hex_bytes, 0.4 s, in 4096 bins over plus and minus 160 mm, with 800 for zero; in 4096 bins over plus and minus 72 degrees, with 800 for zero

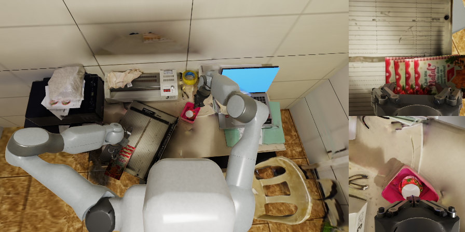R 137 1125 547, -20 98 -5, 29 1 -96, 0. L -313 1176 266, -5 99 -11, -40 -12 -91, 89. Camera 1234, 1 92 40, 100 -1 0

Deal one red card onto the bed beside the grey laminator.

800800800800800800FFF7FA8DC7578F57FE80030A
